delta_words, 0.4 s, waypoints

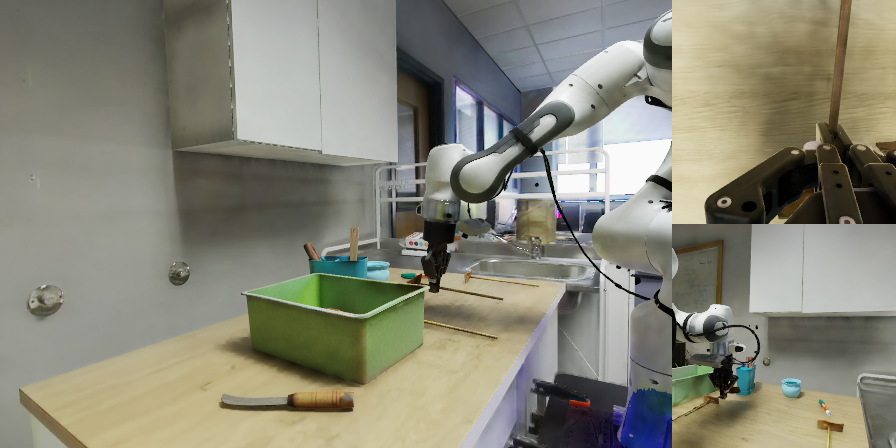R 236 225 944, -9 99 5, -60 -2 -80, 6. Camera 292, 0 6 100, 100 4 0

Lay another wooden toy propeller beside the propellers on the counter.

R right 1 down 31 away 4 tipaway 1 tipright 1 close 6
